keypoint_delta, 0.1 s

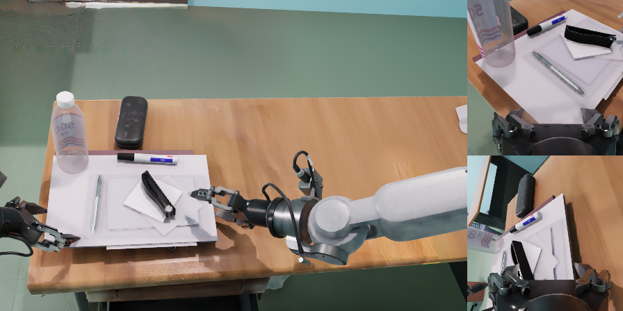R 40 813 550, -73 53 44, 61 79 7, 88. L -224 829 491, 44 77 47, 78 -6 -63, 88. Camera 872, 10 76 64, 99 -12 0

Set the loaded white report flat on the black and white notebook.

R488487495495487491486492498 L521500502508493491514499498
